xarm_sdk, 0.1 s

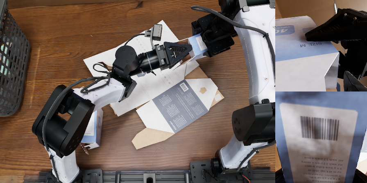R 362 -203 248, 16 25 -95, -91 -34 -24, 61. L 346 -157 245, 16 -98 11, -29 6 95, 51. Camera 9 -30 870, 33 4 -94, -7 -99 -7
right.set_servo_cartesian([361.7, -203.3, 247.6, -165.9, 10.2, -67.2])
right.set_gripper_position(508)
left.set_servo_cartesian([346.1, -157.4, 245.5, 83.3, -16.1, 11.3])
left.set_gripper_position(424)

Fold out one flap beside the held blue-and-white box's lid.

right.set_servo_cartesian([361.7, -203.0, 247.7, -165.9, 10.3, -67.2])
right.set_gripper_position(165)
left.set_servo_cartesian([341.3, -158.8, 258.5, 82.6, -16.5, 11.9])
left.set_gripper_position(419)
